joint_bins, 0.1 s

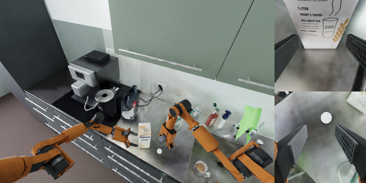R joints 141 -85 -130 -65 34 104 -88, 448 -162 303, 0 1 -100, 85 53 1, 46. L joints -122 -97 127 -29 -82 51 101, 516 8 233, 2 -81 -59, -100 -3 1, 73. Torso joints 240. Base. Camera 55 0 1098, 75 1 -66, 1 -100 0

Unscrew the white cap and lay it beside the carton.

128 128 128 128 128 128 128 164 124 126 122 141 126 129 139 254 128 128 128 128
